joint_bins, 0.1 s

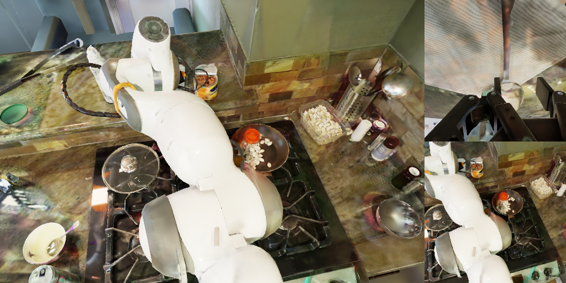R joints 2 46 12 -61 2 141 -19, 882 167 225, 52 25 -82, -43 90 1, 45. Camera 155 50 814, 58 -10 -81, -18 -98 0

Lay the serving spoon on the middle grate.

128 131 129 133 128 127 127 132
